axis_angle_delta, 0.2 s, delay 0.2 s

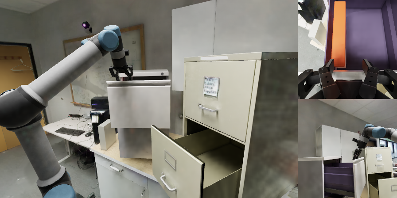R 480 48 654, 43 21 -88, 45 -89 0, 58. Camera -200 -565 749, 82 52 -24, 53 -85 -4

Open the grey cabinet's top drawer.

position: -0.6 0.0 0.8; rotation: 0.50 0.87 -0.04 3.5; gripper: 5.8
